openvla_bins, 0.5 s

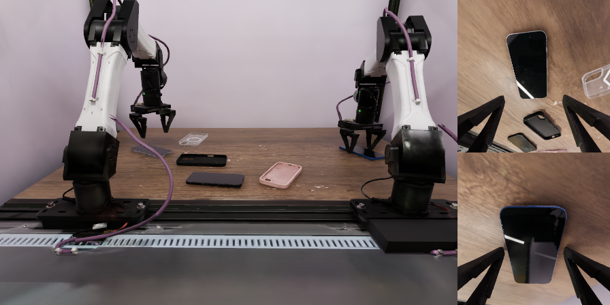R 446 -13 936, -2 96 28, 93 -9 37, 88. L -248 -69 923, 0 95 32, 63 -25 74, 87. Camera 303, 0 -95 -32

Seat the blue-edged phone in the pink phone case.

128 128 128 128 128 128 255 117 127 134 129 119 125 255
